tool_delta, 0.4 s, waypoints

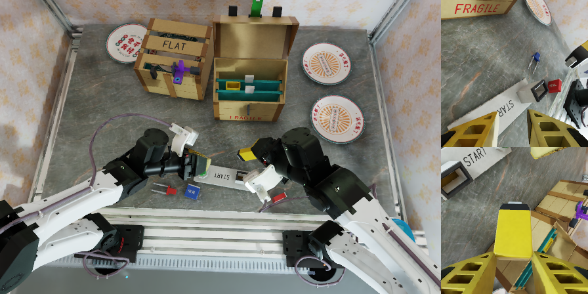R 97 665 207, -48 72 50, -58 -69 43, 33. L -53 737 210, 80 54 24, 58 -62 -53, 26. Camera 844, -1 95 32, 100 1 0

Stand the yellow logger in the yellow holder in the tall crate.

R484546477451512510467 L563548491482539474521
